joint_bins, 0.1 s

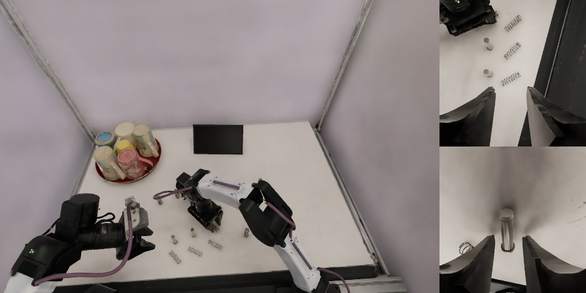R joints 49 128 100 -66 0 6, 246 -17 18, -3 -4 -100, 67 -74 1, 32. L joints -21 42 54 -55 42 33, 134 150 222, 23 -80 -55, -96 -28 1, 36. Camera -105 -46 859, 66 -1 -75, -5 -100 -3

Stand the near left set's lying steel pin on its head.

128 128 128 128 128 128 92 128 128 128 128 128 128 107
